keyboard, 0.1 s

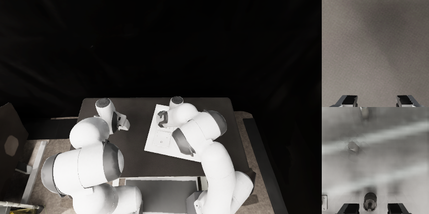R 106 1169 615, 0 100 0, 98 -1 -20, 29. L -278 1020 495, 0 100 0, 98 0 -21, 39. Camera 1200, 1 84 54, 100 -1 0

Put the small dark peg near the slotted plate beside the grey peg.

R> z2
